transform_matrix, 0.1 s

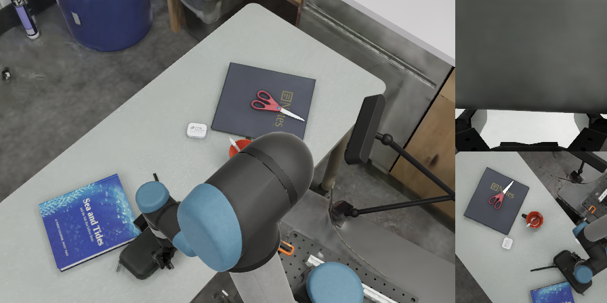R 382 35 25, -21 3 -98, -14 -99 0, 80. Camera 51 342 1304, 26 -43 -86, -85 -52 0
matrix: 0.968 -0.142 -0.208 0.382 -0.139 -0.990 0.030 0.035 -0.210 0.000 -0.978 0.025; gripper: 0.080

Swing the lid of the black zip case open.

matrix: 0.967 -0.142 -0.213 0.382 -0.138 -0.990 0.031 0.033 -0.215 0.000 -0.977 0.024
